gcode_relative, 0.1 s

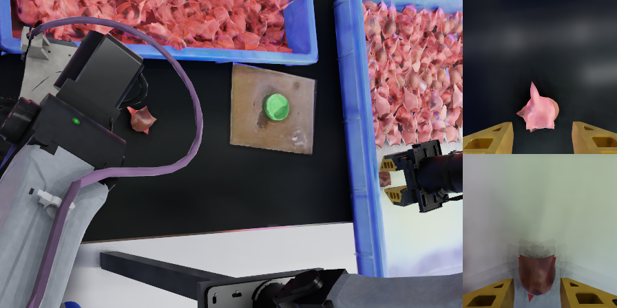R 175 -470 33, -2 -1 -100, -98 -18 2, 27. L 241 97 51, 20 -4 -98, -9 -100 2, 36. Camera 158 209 708, 7 -49 -87, -4 -87 49

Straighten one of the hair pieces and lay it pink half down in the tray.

T1 G91 G1 X0.0 Y0.0 Z0.0 A0.0 B0.0 C0.0 S37.4
T2 G91 G1 X-0.6 Y0.5 Z-3.9 A0.4 B0.8 C0.1 S37.1
